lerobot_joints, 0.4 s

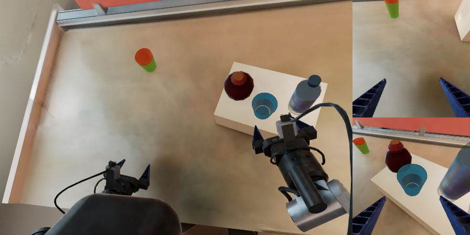R joints 19 -59 -2 -140 -30 39 -63, 383 -266 224, 83 26 -50, 30 -95 0, 103. L joints 49 17 -13 -141 12 27 93, 252 209 123, 82 -14 -55, -15 -99 3, 103. Camera 159 -167 993, 29 25 -92, 7 -97 -24
{"right_j1.pos": 18.8, "right_j2.pos": -58.6, "right_j3.pos": -1.6, "right_j4.pos": -140.0, "right_j5.pos": -30.3, "right_j6.pos": 38.6, "right_j7.pos": -63.3, "right_grip.pos": 100, "left_j1.pos": 48.6, "left_j2.pos": 17.3, "left_j3.pos": -12.6, "left_j4.pos": -141.3, "left_j5.pos": 11.5, "left_j6.pos": 27.3, "left_j7.pos": 92.8, "left_grip.pos": 100}

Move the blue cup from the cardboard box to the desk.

{"right_j1.pos": 9.0, "right_j2.pos": -53.6, "right_j3.pos": 4.3, "right_j4.pos": -131.3, "right_j5.pos": -29.7, "right_j6.pos": 39.5, "right_j7.pos": -67.4, "right_grip.pos": 100, "left_j1.pos": 48.6, "left_j2.pos": 17.3, "left_j3.pos": -12.6, "left_j4.pos": -141.3, "left_j5.pos": 11.5, "left_j6.pos": 27.3, "left_j7.pos": 92.8, "left_grip.pos": 100}
